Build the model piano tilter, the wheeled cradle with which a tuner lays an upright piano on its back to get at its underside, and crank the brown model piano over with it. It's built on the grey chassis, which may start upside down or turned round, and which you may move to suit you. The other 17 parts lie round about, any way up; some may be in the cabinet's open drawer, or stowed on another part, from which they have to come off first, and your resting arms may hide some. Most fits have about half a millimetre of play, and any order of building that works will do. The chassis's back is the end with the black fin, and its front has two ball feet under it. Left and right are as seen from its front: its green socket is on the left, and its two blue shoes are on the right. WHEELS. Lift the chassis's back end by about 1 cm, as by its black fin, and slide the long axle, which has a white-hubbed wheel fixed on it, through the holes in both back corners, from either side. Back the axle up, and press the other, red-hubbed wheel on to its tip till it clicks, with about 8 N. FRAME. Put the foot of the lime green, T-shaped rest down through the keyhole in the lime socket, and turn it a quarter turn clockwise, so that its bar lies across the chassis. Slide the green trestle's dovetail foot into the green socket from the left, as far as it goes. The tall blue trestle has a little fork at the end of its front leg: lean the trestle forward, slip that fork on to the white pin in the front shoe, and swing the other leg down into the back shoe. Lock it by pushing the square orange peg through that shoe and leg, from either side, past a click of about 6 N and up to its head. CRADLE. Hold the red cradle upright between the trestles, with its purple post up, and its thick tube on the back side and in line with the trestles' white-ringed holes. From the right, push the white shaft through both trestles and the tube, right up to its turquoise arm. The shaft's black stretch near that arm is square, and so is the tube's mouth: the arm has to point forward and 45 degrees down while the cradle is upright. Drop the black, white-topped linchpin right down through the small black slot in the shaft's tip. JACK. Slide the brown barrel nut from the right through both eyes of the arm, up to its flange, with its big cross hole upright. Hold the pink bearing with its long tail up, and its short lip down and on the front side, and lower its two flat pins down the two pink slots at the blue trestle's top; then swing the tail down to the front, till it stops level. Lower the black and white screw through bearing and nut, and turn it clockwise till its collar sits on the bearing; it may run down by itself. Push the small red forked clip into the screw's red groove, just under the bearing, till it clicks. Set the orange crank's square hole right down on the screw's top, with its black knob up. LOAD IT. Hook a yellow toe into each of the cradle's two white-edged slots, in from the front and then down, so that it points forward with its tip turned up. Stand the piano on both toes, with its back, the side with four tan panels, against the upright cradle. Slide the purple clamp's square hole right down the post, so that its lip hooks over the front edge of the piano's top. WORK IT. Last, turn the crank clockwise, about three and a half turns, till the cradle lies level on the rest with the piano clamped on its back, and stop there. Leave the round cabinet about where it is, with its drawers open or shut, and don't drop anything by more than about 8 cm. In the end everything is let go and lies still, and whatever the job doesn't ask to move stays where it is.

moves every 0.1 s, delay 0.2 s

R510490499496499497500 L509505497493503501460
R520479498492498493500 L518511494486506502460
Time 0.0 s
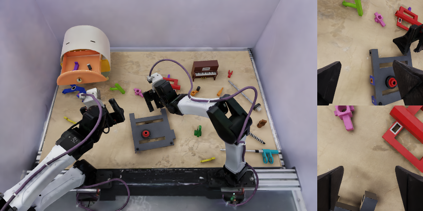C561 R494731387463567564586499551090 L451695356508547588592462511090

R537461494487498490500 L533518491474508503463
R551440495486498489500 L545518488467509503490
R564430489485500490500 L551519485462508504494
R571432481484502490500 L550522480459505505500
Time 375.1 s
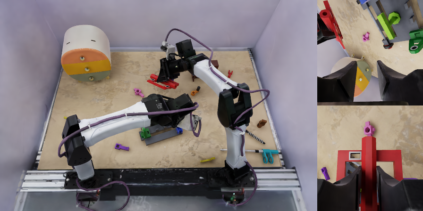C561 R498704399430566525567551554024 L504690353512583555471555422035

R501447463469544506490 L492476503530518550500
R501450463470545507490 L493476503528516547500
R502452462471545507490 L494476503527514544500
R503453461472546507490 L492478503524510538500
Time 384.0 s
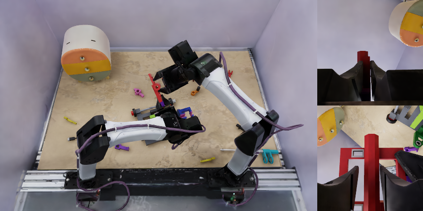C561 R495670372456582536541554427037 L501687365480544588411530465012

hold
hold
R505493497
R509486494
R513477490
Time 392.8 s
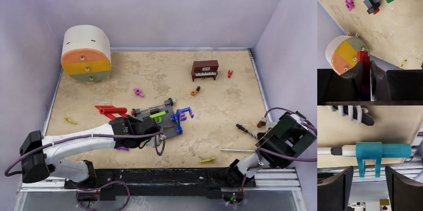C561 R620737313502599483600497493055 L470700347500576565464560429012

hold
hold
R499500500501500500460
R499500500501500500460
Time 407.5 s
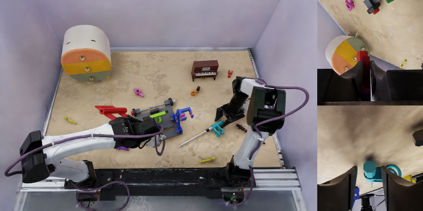C561 R573740361485596476547486413029 L470700347500576565464560429012

R500500500500500500484
R500500500500500500483
R500500500500500500483
R500494500 L508488499497498492490
R500488500 L514476499494496485490
R501476500 L527458498489492473490
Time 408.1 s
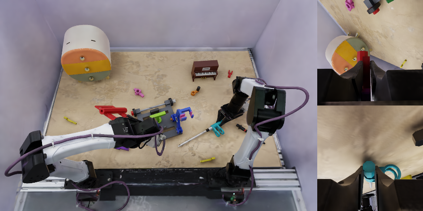C561 R573740361485596476547486413018 L470700347500576565464560429012

R503464500 L534450496484489464490
R508446509510499507490 L538455493479488459490
R514433518520497514490 L540465489475488458490
R521431525531498518490 L543484486472490458490
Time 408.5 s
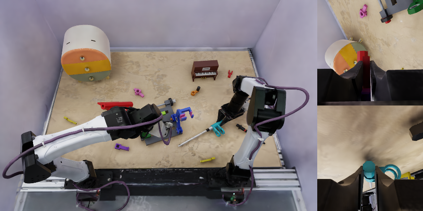C561 R573737361484595475547485413018 L479684349517577562485564424012

R527435530538499520490 L548495486471492456490
R526449530540500518490 L554509486471494454490
R524458534541500516490 L561513489472496450490
R521467536540501513490 L565525490473499450490
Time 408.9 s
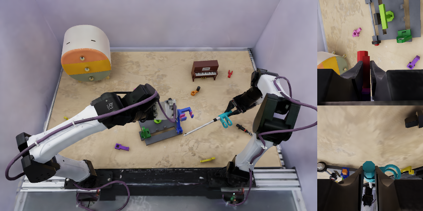C561 R581721368470595499543513411018 L490676347540578549516546413012

R519472535539501511490 L566528490475501449490
R510484534537504511490 L561521494481503453490
R503492535537506513490 L556512498486505458490
R493500529530504511490 L546500506493505466490
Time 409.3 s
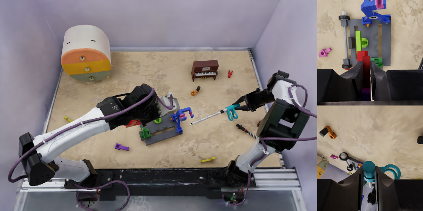C561 R588715375459587528534543417018 L501690345562571534534514407012

R490500527525503508490 L536495511498505474490
R493494524520502504490 L527497511499505481490
R496492520517501501490 L520501509499505487490
R497487517514500500490 L515499504500504489490
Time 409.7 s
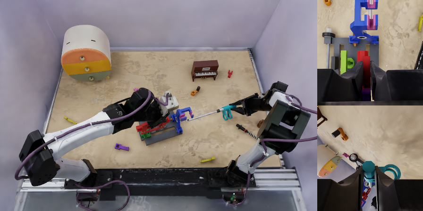C561 R586722378453575546523561424018 L511696347578556528536498407012

R498484515512499500490 L512496503501504491490
R499482513511499500490 L509495502501503492490
R499482511510498500490 L508494502501503493490
R499482509509498501490 L507494502501503493490
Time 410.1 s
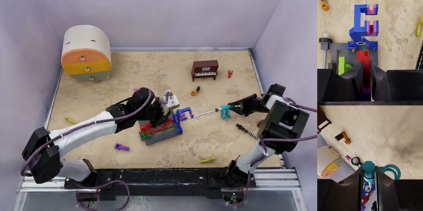C561 R586723380453573549522564426018 L513698347580554527535495406012

R498482508508498501490 L507494502501503493490
R499484507508498500490 L507495502501503494490
R500486506506499500490 L506495502502502495490
R500490505505499499490 L505495501502501497490
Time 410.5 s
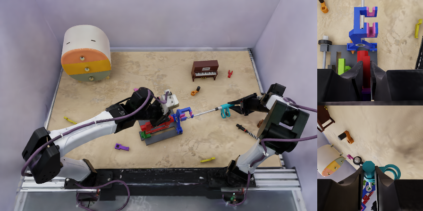C561 R585722381452571551522566428018 L513697348581552525533494406012

R501495503 L503497499
R501499502 L501499498
L500501497
L500501497
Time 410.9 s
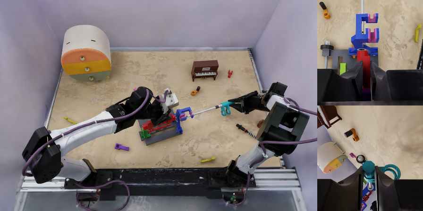C561 R585719382452569555523570432018 L515696349583548526533494406012

L500501498
L500501498
L500501498
L499501498
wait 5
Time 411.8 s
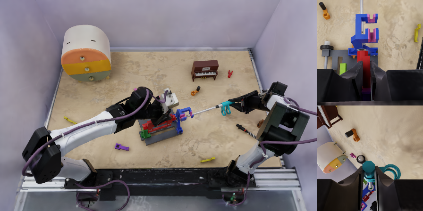C561 R585718382452569555523570432018 L515696349584548526533494406012

hold
hold
hold
hold
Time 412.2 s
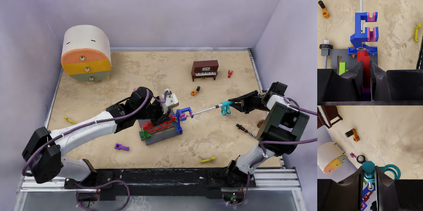C561 R585718382452569555523570432018 L514696348583549526533494406012

L502501502
L504503503
L508506505501501498490
L511510507
L512514508502501497490
L510515508502501497490
L508514507502500497490
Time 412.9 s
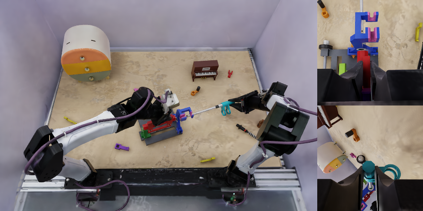C561 R585718382452569555523570432018 L515698349583550525532494406012

L507510506502501497490
L507510505502501497490
L504514504
L504513504
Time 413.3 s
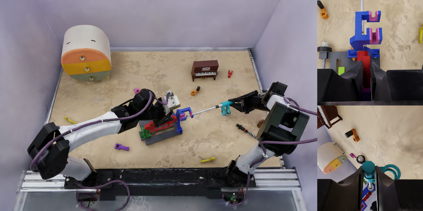C561 R585719382452569555523570432018 L517702350584548526532495405012

L504508504
L504506505502500497490
L504506505
L503505504
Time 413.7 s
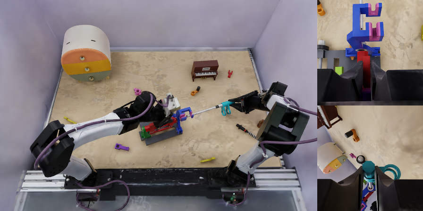C561 R585719382452569555523570432018 L517706350584549525532495405012

L503504504
L503501504
L502501504
L502501504
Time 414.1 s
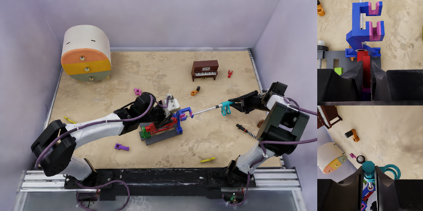C561 R585719382452569555523570432018 L517707350584548525532495405012

L502501503
L501501502
hold
hold
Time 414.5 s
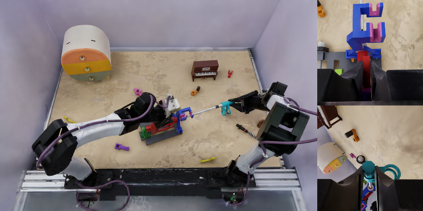C561 R585719382452569555523570432018 L518707351584547526532495405012

L500498501
L500498501
L500498501
L501499501
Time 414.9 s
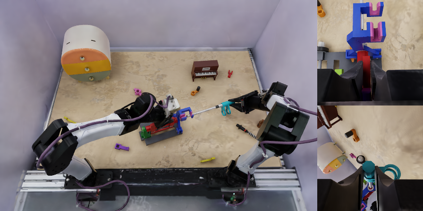C561 R585719382452569555523570432018 L518707351584547526532495405012

hold
hold
hold
L499499501
L498500502
L498500501
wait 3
R497500499
R494500498
R492500497
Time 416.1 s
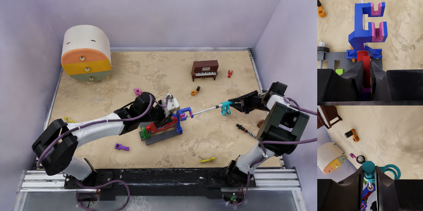C561 R585719382452569555523570432018 L518707351585547526532495405012

R493500497
R492501495
R491501493
R492500493
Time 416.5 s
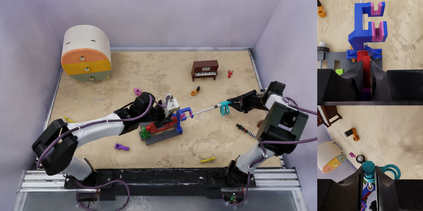C561 R583719382452569554524570433018 L517708351585546526531495405012

R495497494
R498495496
R499495497
R498496496
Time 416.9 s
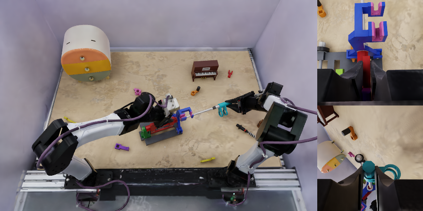C561 R582720381451569553524569432018 L517708351585546526532495405012

R498496496
R499496496
R500497499
hold
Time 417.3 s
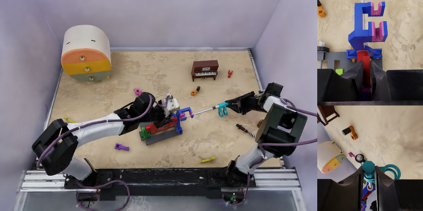C561 R581719381452569554524570432018 L517708351585546526531495405012

R500502499
R500502499
hold
hold
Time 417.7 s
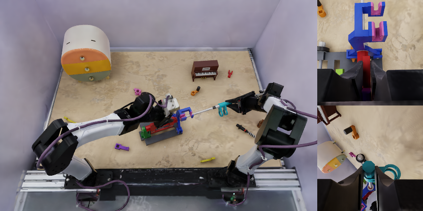C561 R581719381452569555523570432018 L517708351585546526531495405012

hold
R501501500500501501490
R502501500
R502501500
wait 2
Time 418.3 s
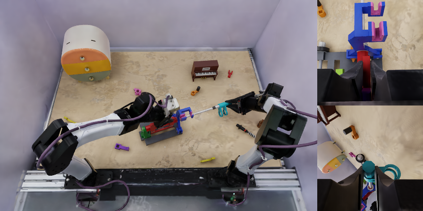C561 R581719381452569555523570432018 L517708351585546526531495405012

hold
R500500500500501501490
R501499500
hold
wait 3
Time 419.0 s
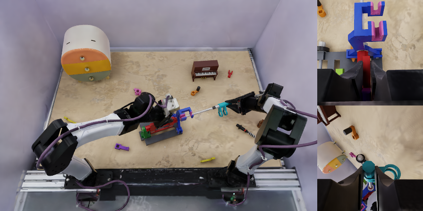C561 R581719381453569555522570432018 L517708351585547526531495405012

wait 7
R499498499
R499497499
R499497499
R499497499
R499497499
R499497499
R499497499
R499497500
hold
hold
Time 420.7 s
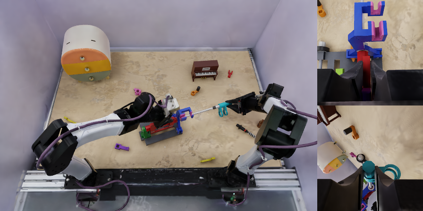C561 R582718380452569555522570432018 L517708351585547526531495405012

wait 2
R497500500
R494501499
R492501498
R490502497
R489503497
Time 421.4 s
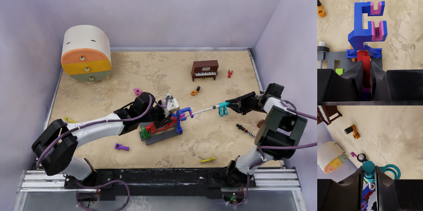C561 R581717380453568556521570432018 L517708351585547526531495405012

R489504498
R488504498
R488505498
R488506497 L501499501
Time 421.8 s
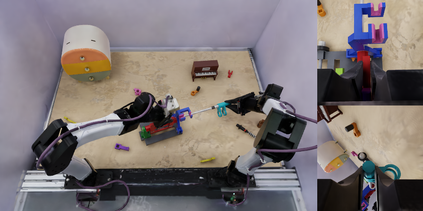C561 R580717379453568556521571432018 L517708351584547525531495405012

R485507496 L501498501
R483509494497499500490 L501499501
R482510493497499501490 L501499501
R480510491496498502490 L502499500
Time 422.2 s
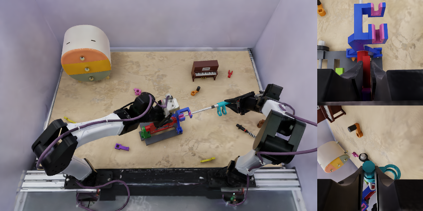C561 R580716380454567559521573435018 L517708351584547526532495405012

R478511490495497502490 L502498500
R500500500500500500490 L502498500
L502498500
L502498500
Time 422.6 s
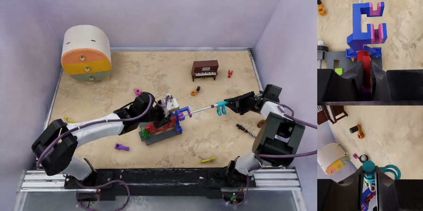C561 R579715381456566561521574436018 L517708352584547526532495405012

R497501499 L502498500
R494502498 L502498500
R492502497 L502498500
R491503497 L502498500
R490503495498498501490 L502498500
R487504494498498501490 L502498500
R486505494497498501490 L502498500
R484507493497498502490 L502498500
R481508492496498502490 L502498500
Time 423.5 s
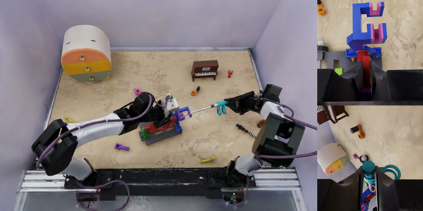C561 R579715381457566562522574436018 L517708352584547526532495405012

R481510491495498502490 L502498501
R478511490494497503490 L501499501
R476512488494496503490 L501498501
R475513487493496504490 L501498501
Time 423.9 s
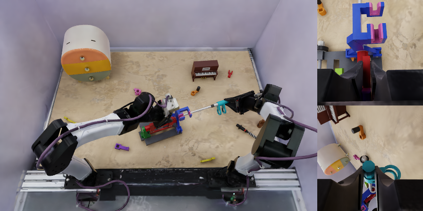C561 R579714381458566563523575437018 L517708352584547526532495405012

R473513485493496505490 L501499501
R500500500500500500490 L501498501
L501498501
L502499500
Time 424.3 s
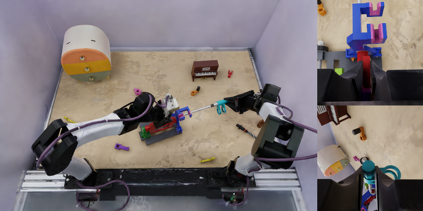C561 R579714382460566564523575438018 L517708352584547526532495405012

R497501499 L501499501
R499500500 L501498501
R502500501
R506500502 L501499500
R507502502 L502499500
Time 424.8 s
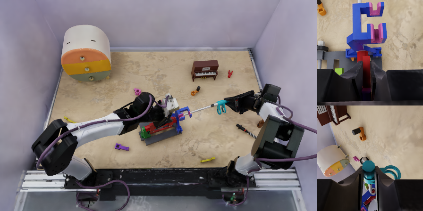C561 R579714381460566564523575438018 L517708352584547526532495405012

R506504502
R506505503
R507505504
R507504505501501497490
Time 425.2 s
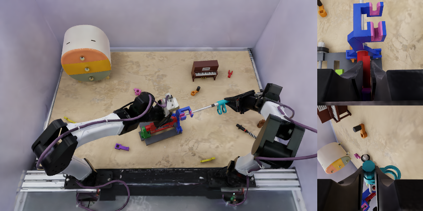C561 R579713381456565562522575437018 L517707352585546526532495405012

R508504506501502497490
R508504506501502497490
R507503506502502497490
R506501505502501497490
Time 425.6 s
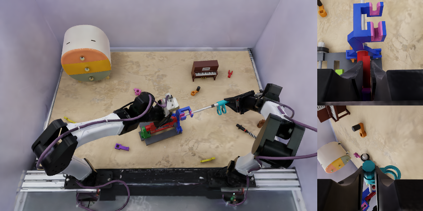C561 R579714381456565561522574437018 L517707352585546526532495405012

R505500503501501497490
R503501502
R502501501
hold
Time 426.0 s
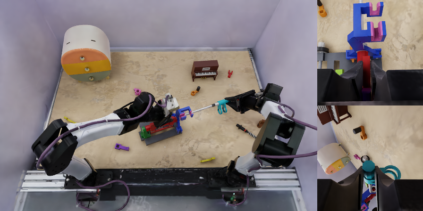C561 R580714382457565563523575438018 L517707352585546526532495405012

hold
hold
hold
hold
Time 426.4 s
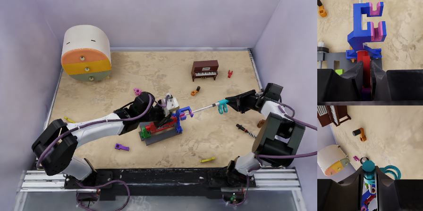C561 R581714382459566563523575438018 L517707352585546526532495405012

R500504498498500501490
R500507497497500501490
R501510497496500501490
R501509496496500501490
R501509496495500500490
R501509495495500501490
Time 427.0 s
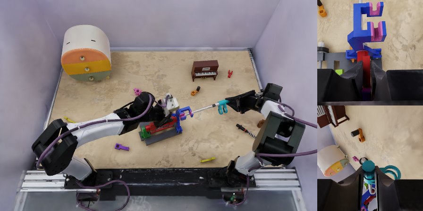C561 R581716382458567562523574436018 L517707352585546526532495405012

R502509495495501501490
R501508495496500501490
R500505495497500501490
R500503496
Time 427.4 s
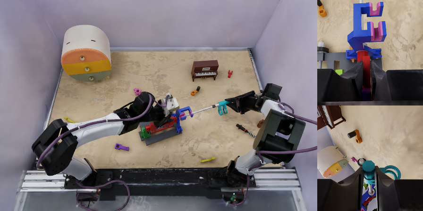C561 R581718382458568560523572434018 L517707352585546526532495405012

R500502496
R500502496
R500502497
R499501498
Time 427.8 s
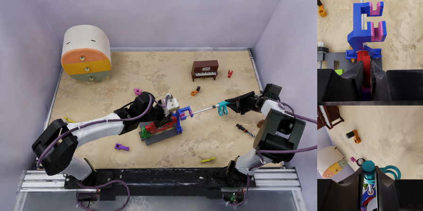C561 R581718382458569559523571434018 L517708352585547526532495405012

hold
hold
hold
hold
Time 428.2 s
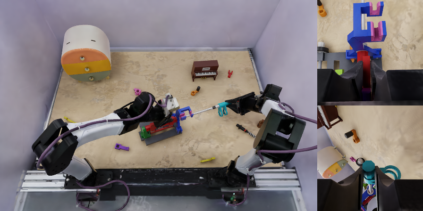C561 R581719381458569558522570433018 L517708352585547526532495405012

hold
R499500501
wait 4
R496499500
R493499499
R492499499
R490500498
R488500496
R489500495
R489500494
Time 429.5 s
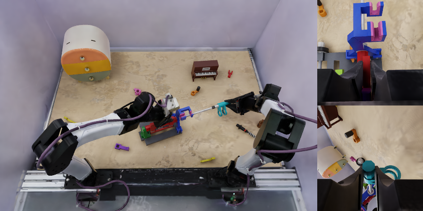C561 R580719381458569558522570433018 L517708352585547526532495405012

R489498495
R490497495
R489497495
R490497495
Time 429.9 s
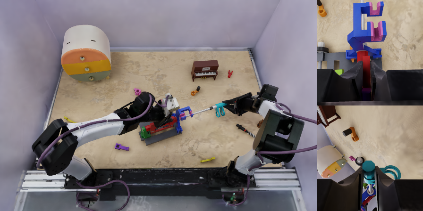C561 R578720380457570558522570432018 L517708352585547526532495405012

R490498495
R490498494
R489499494
R490499494
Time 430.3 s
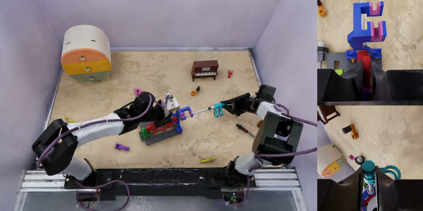C561 R575719380457570558522570432018 L517708352585547526532495405012

R490498495
R490498495
R490498495
R489498494
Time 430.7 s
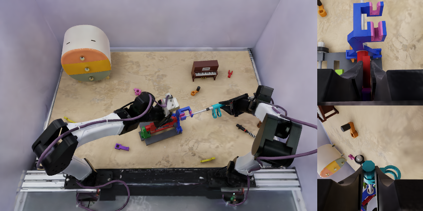C561 R574719379458570558523570432018 L517708352585547526532495405012

R489498494
R490499495
R490499495
R489499495
